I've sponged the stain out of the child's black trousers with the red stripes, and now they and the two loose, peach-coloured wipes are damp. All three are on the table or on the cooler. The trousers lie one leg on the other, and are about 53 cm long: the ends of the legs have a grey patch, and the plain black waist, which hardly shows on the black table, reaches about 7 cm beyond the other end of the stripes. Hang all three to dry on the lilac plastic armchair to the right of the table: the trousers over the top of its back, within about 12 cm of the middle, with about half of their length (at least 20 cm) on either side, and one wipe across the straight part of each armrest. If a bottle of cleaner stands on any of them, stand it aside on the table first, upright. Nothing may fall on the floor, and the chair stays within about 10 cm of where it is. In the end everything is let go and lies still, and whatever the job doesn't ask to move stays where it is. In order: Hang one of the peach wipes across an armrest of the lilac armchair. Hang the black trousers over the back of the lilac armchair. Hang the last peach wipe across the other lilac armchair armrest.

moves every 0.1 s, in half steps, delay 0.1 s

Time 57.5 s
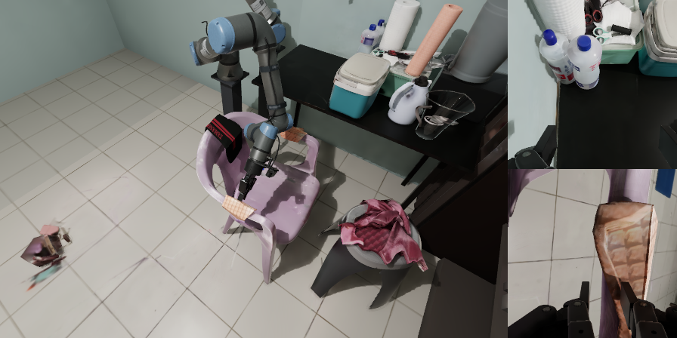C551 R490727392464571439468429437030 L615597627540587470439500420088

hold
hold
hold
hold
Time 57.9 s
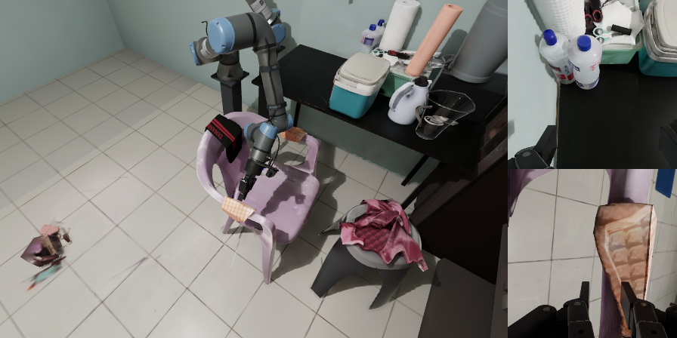C551 R490727392464571439468429437030 L615597627540587470439500420088

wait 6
R507482505
R525432521
R544370544
R553328568
R544324583
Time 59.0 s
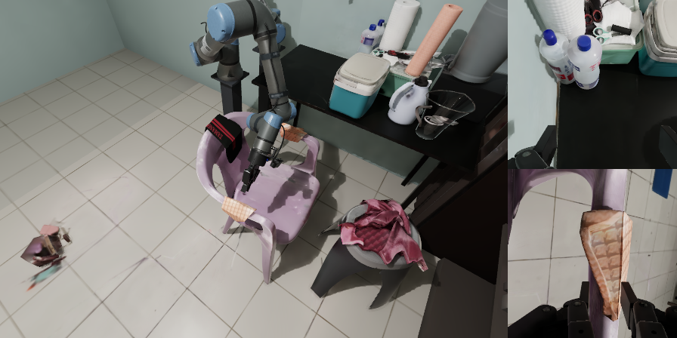C551 R495712397464571439468429437030 L615597627540587470439500420088

R533348582
R520400559
R508454529
R502490509
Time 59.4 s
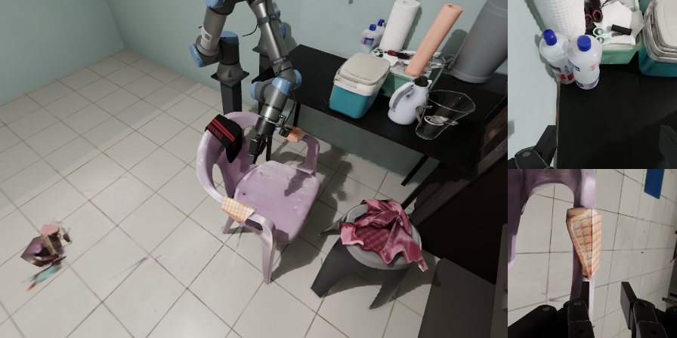C551 R500686410464571439468429437030 L615597627540587470439500420088

hold
hold
hold
hold
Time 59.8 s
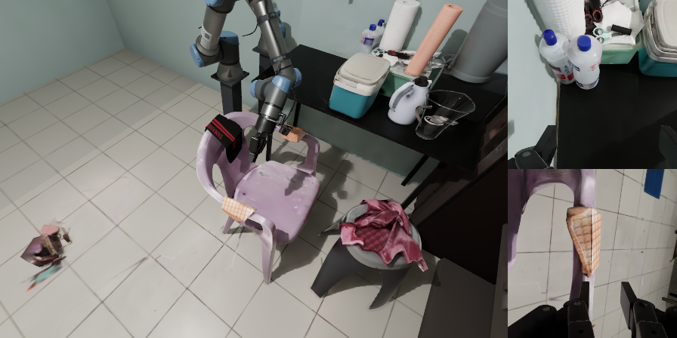C551 R500687410464571439468429437030 L615597627540587470439500420088

hold
hold
hold
hold
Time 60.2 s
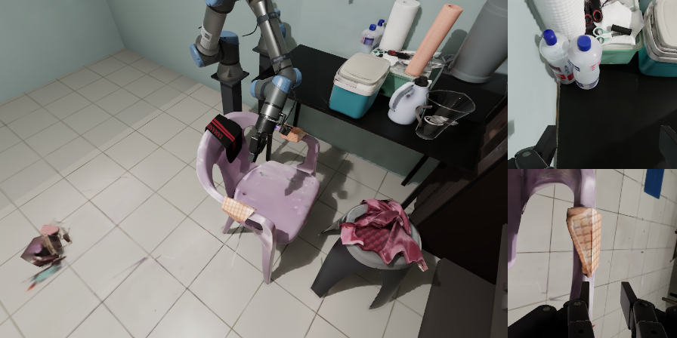C551 R500687410464571439468429437030 L615597627540587470439500420088

hold
hold
hold
hold
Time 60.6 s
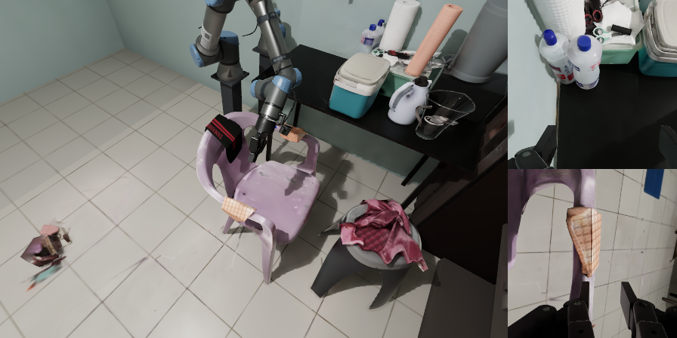C551 R500687410464571439468429437030 L615597627540587470439500420088

done
